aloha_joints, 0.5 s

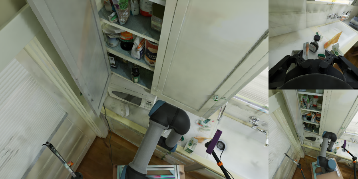R joints -207 -18 118 -228 -120 20, 493 -237 218, 25 -69 -68, -87 -47 16, 85. Camera 50 111 1729, 45 0 -89, 0 -100 0
[-3.608, -0.312, 2.056, -3.975, -2.101, 0.357, 1.00]

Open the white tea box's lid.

[-3.626, -0.321, 2.079, -3.993, -2.104, 0.365, 1.00]
